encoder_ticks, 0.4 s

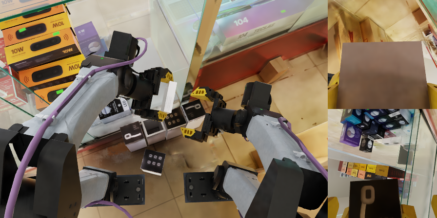R joints -18 70 20 -27 -58 92, 203 -79 542, 38 77 -52, -93 32 -19, 92. L joints -14 82 47 -40 41 -91, 235 -10 578, 3 -68 -73, 94 -23 24, 80. Camera 2 16 1156, 33 -3 -94, -4 -100 2
1841,2842,2273,1736,1387,3093,92,1890,2986,2585,1589,2512,1017,80

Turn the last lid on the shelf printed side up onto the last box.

1842,2836,2273,1735,1384,3094,93,1873,2941,2558,1558,2548,888,62
